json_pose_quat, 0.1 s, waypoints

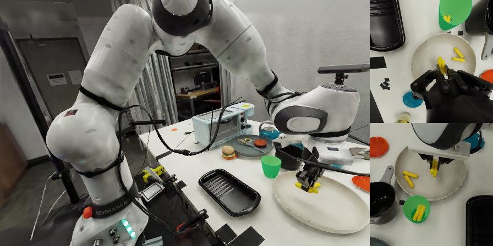R 570 -227 70, 5 12 -99, 100 -6 4, 20. Camera 61 -420 504, 40 86 -32, 87 -46 -16
{"arm": {"position": [0.570, -0.227, 0.070], "rotation": [0.026, -0.726, -0.685, -0.059], "gripper": 0.020}}

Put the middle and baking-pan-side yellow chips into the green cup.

{"arm": {"position": [0.581, -0.142, 0.130], "rotation": [-0.084, -0.628, -0.772, 0.043], "gripper": 0.000}}
